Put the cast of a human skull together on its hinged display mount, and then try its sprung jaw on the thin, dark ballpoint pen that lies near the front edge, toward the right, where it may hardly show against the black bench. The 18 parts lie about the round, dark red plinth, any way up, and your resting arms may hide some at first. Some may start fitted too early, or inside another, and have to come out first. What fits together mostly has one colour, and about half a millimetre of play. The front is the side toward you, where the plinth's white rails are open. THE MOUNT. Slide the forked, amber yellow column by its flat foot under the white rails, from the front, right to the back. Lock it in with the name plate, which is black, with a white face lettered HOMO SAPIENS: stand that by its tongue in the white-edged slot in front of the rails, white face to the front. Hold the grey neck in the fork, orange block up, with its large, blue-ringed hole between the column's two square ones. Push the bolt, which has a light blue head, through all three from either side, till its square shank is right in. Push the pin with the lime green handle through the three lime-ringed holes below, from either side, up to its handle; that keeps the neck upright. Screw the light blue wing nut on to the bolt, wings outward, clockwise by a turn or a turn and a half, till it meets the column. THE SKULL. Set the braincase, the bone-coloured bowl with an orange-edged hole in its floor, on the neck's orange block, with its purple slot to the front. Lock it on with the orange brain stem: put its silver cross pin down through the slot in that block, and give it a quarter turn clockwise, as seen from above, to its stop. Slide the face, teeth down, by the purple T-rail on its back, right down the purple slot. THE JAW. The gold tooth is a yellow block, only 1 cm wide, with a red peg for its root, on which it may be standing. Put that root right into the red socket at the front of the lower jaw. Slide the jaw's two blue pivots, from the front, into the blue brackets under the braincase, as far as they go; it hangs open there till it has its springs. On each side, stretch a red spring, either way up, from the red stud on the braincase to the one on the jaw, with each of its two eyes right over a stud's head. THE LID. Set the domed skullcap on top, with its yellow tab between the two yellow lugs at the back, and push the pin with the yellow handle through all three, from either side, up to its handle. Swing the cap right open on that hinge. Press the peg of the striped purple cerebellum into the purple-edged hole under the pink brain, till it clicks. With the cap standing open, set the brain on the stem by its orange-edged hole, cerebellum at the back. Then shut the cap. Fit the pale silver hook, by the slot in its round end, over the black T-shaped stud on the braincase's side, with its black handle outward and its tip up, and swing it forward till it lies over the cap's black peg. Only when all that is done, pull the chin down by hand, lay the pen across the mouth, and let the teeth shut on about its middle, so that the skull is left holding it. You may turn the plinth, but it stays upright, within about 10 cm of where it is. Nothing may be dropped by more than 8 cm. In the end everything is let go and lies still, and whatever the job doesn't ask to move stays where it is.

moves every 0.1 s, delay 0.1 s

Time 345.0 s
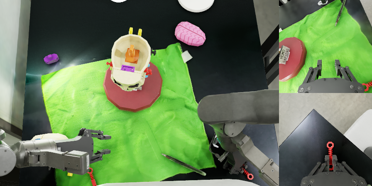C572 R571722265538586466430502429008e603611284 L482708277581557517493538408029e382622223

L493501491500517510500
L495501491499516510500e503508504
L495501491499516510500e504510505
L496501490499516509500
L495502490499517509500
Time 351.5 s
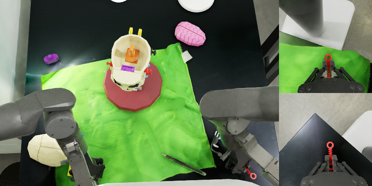C572 R571716265538586466430502429008e604607284 L473721254519586453407501463008e398619263

L498501501500500500493
L499501500500500500493
hold
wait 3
R496498504502501502493 L500494500
R491497508503501504493 L500488501
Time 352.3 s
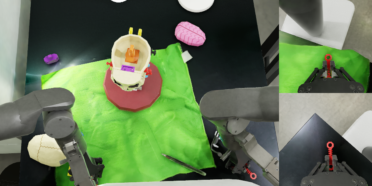C572 R571716265538586466430502429008e604607284 L472721254520586454407501463008e397619263

R489496510502502506493 L501484502501500500493
R491497508501502505493 L501488503
R492496508502501505493 L501491507504503498493
R490495509503501506493 L501492511507506496493
R489495510503501506493 L502492513508507494493
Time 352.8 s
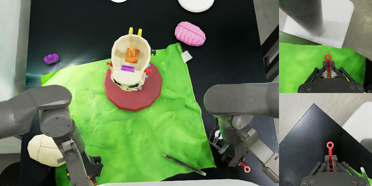C572 R567714270529591469429499430008e608605281 L472716255519588456406504466008e395616261

R491496508502501505493 L501494510506505496493
R491496507502500505493 L501494511506504496494
R490495508502499506493 L502493512507506494494
R489494509502499507493 L501492513508507494493
R491496508502500506493 L501494510506505496494
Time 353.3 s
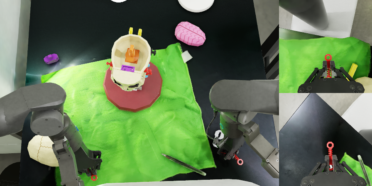C572 R562712274520594474429496430008e611605278 L472714260523590464404516478008e393613259

R491496507502499506493e503493498 L502494510506505496493
R490495507503498506493e503492498 L502493512507506495494
R491494509504498506493 L501492513507507494493
R492496506502499506493 L501494510506505495493
R491495506502498506493 L501494510506504496494
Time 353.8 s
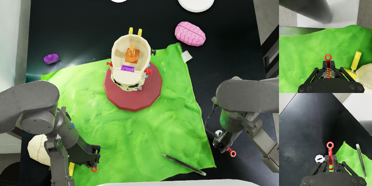C572 R558710279511597480432493427008e614603276 L473711265528592471404526490008e391611256

R490495507503498507493e504493497 L501493511507506495494
R489494508503498507493e504490497 L501493514508507494493
R494495507503498505493 L501494510506505495493
R493496506503498505493 L501494510505505496493
R490495507503498507493 L502493512507506495493
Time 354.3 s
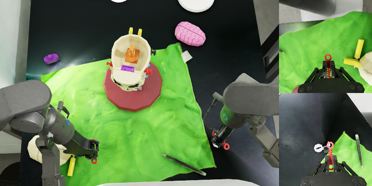C572 R554708283502599485435490425008e616601274 L473709270533592478406534502008e389610253

R489495508503498508493e504493496 L501493514508506494493
R492496506502499506493e501490499 L501494510505505496493
R494495507502498505493 L501494509505505496493
R491495508503498506493 L501493513507506495494
R489494509503498508493 L500493513507506494493
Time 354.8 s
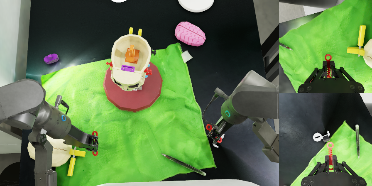C572 R550706287491599490440487421008e619598271 L474706274539591483410541516008e387610250

R491495507502498506493 L500495510506505496494
R492495507502499506493 L499495510506505496494
R490495509503498507493 L501493512506506495494
R490494510503498508493e504495495 L500493513507506495493
R493495507502499506493e502495497 L500495511506505496494
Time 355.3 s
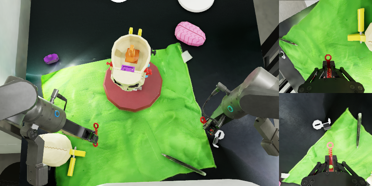C572 R544703292478598496445484418008e621599268 L474703280546588489418547533008e385609247

R495496507502499505493 L500495510505505496494
R492495508503498506493 L500494512506506495494
R491495510503498507493 L499493514507507494494
R493496508502499506493 L499495510505505496493
R494496509503499506493 L499495510505505496494
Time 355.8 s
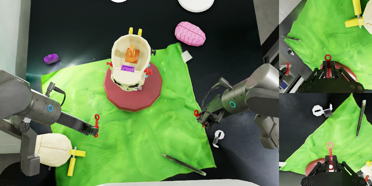C572 R540700295468595500450483415008e623597266 L474700285553584492427550547008e385609245

R492495509503498507493 L500493512506507495494
R491494510503498507493 L500492515507506495494
R494496508502499505493 L500494513506504496494
R494496508503498506493 L500494512506505496494
R492495510504497507493 L500493513507507495494
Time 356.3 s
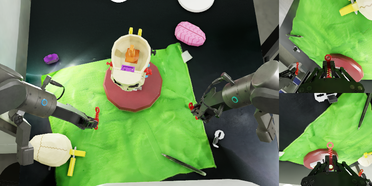C572 R535698300457590504456482412008e624598264 L475698290559581493437550559008e385609245

R492495509503498507493 L500492514507507495494
R494497506502499506493 L500495511505505496494
R494497507502498506493 L500495511505505496494
R493495508503497507493 L500494512506507495494
R492495510503497507493e503507496 L500493514507507495494
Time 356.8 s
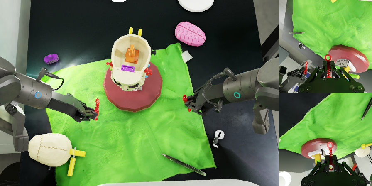C572 R531695304447585507461483409008e625598263 L475695294564576494448549570008e385608246

R495497507502498505493 L500495511505505496494e501504501
R494496508503498506493 L500495510505505496494e501505501
R492495509503497507493 L501493512507507495494
R492495510503497508493 L501492513507508494494
R494496508503498506493 L501494511505505496494
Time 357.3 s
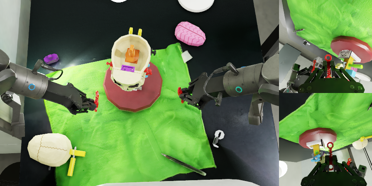C572 R527692308436576509470485406008e625601262 L475692300571570493463545582008e385609247

R494496507503498505493 L500495511506505496494
R491495508503497507493 L501493511507507495494
R490495510504497508493 L500493513507508495494
R494497507503498505493 L500494510505506496494
R494496507503498505493 L500494511506505496494
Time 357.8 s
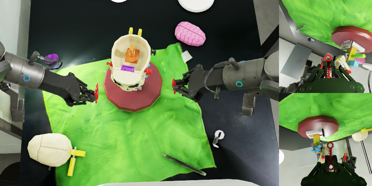C572 R523689313427567510476488404008e625602263 L475689304575565491477539589008e387610250

R491494508503497507493 L500493512507507495494
R491495509504496508493 L500493513507508495494
R494497508503497506493 L500495511505505496494
R494498507502498505493 L501494510506505496494
R492496508503498506493 L501493510506506496494
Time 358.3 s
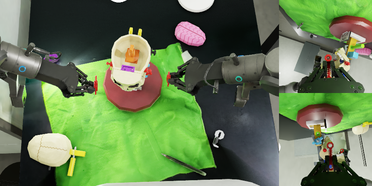C572 R519686316419558510482492402008e624604265 L475687308579560488491531595008e389611253

R492496508503498506493 L501493511506506496494
R493496507503498505493 L500494511506506496494
R495498504502499503493 L500496507504504497494
R495500503 L500496507504503498494
R493500502500499501493 L501496507504504498494
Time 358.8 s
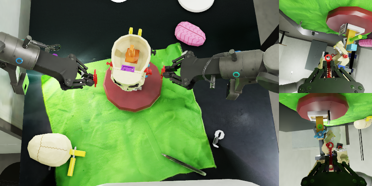C572 R516684319414550510486496401008e622606267 L475684312581556485501524597008e391612256

R492500503 L501495508505504497494
R493500502 L501495508504504497494
R493500502500500501493 L500496507504503498494
R494500502 L501496506504503498494
R495500502 L501496505503503498494
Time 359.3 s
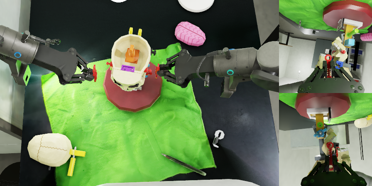C572 R512684320413549510487496401008e620607269 L475683315583554483509517598008e393612259

R496500502501500501493 L501497505502502499494
R498501501e500505499 L501497505503502499494
L501497504503502498494
L501497505503502498494
L501497505503502499494e504494507
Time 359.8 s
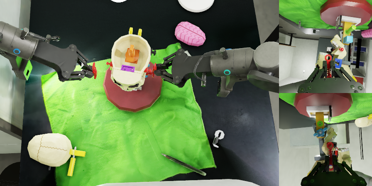C572 R510684321413548510487497401008e619608270 L475682316583553482513513598008e394613260

L501496505503502499494e504493507
L500497505503502499494
L500497505502503498494
L501496504502503498494
L502496505503502498494
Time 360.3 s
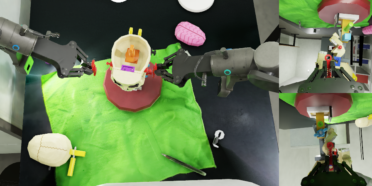C572 R511684321413548510487497401008e619608270 L475681318583551480518509598008e395612263

L501496505503502498494
L501497505503502499494
L501497504e503494506
L501497502e502494505
L500499502
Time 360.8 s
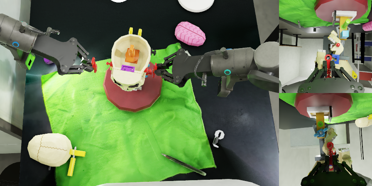C572 R511684321413548510487497401008e619608270 L475680319584551480521505598008e397611264

L501499502
L501499502
L501499502
L501499501
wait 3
R501500500499501498493
R502501501499502496493
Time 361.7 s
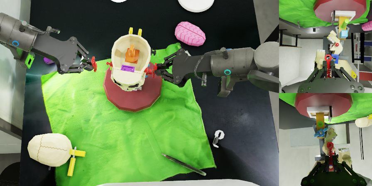C572 R511684321413549510487497401008e619608270 L475680320584551480521505598008e397610265

R499499501
R498500500
R498500499
R497500499
R497500499
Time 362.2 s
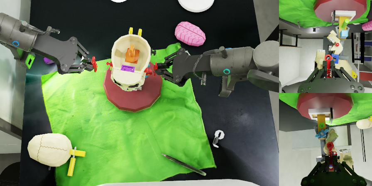C572 R511684321415551511485497401008e620607270 L475680320584551480521505598008e397610265

R497500499
R496500500
R495500500
R495500500
R495501501
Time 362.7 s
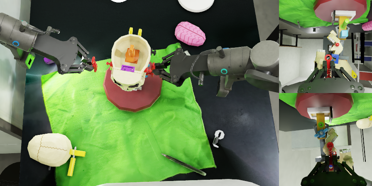C572 R510684321415551511485497401008e619608270 L475680320584551480521505598008e397610265

R495501500
R495500500
R497500500
hold
hold
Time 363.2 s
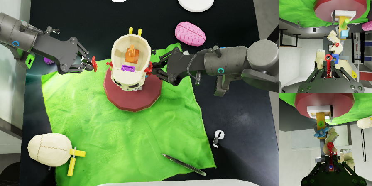C572 R508684322415551511485497401008e618608271 L475680320584551480521505598008e397610265

hold
hold
R498500501
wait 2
R501496500500500502493
R502493500500500505493
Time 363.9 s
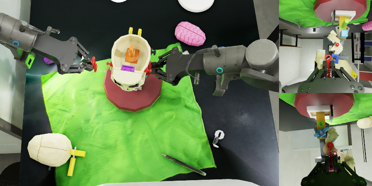C572 R507684322415551511485497401008e618608272 L475680320584551480521505598008e397610265

R503491500501500506493
R503491501501501505493
R503491498501501505493
R502491495501500506493
R501495493500500504493
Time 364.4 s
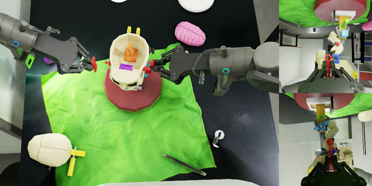C572 R509680322410542513485497401008e620609269 L475680320584551480521505598008e397610265

R500497493
R499498493500499502493
R499498494
R500499494
R500498495
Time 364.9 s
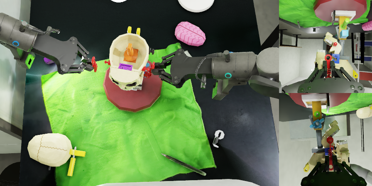C572 R509679319409539512485496401008e621609267 L475680320584551480521505598008e397610265

R499498494
R499497494
R499497495
R500497496501500501493
R500497496
